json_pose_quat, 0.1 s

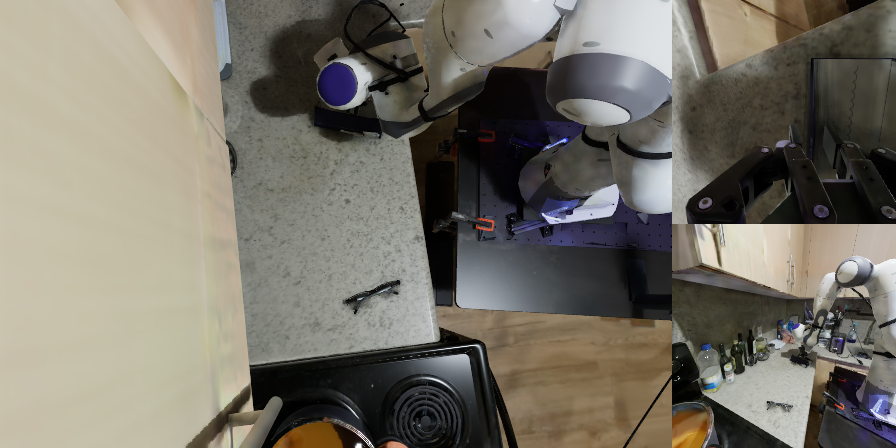R 441 -218 40, -15 -45 -88, 12 87 -47, 26. Camera 474 272 1036, 1 -15 -99, -100 -5 0
{"arm": {"position": [0.441, -0.218, 0.040], "rotation": [0.058, -0.079, -0.966, 0.238], "gripper": 0.026}}

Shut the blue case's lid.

{"arm": {"position": [0.451, -0.223, 0.034], "rotation": [0.054, -0.077, -0.965, 0.246]}}
